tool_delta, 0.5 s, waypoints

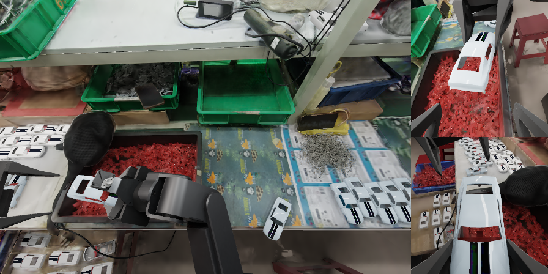R -212 376 87, -89 42 15, 16 -1 99, 51. L -339 350 82, 86 50 15, 5 21 -98, 72. Camera 634, -3 85 52, 100 4 0

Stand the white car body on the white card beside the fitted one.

R500500506501493474487 L532497539491484506502
